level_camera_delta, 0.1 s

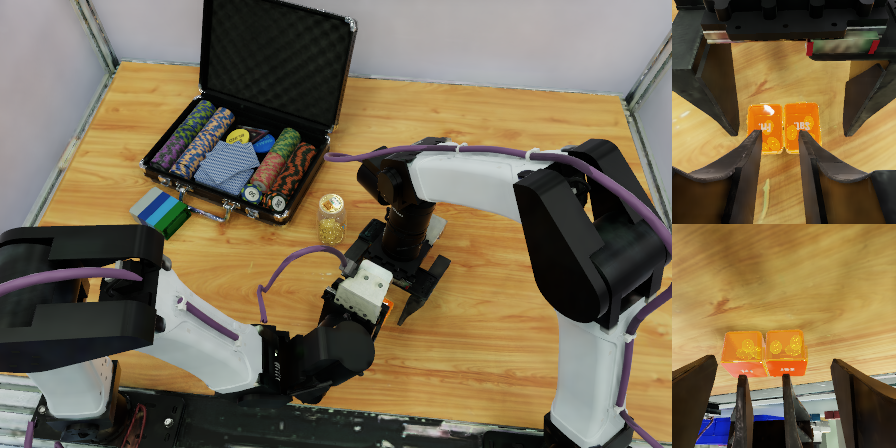R 70 693 313, -11 97 -22, 84 -3 -54, 84. L 50 678 294, 49 36 80, 85 1 -53, 28. Camera 719, 0 84 55, 100 0 0

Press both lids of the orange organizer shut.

R507474519502499502503 L493471484494500505532
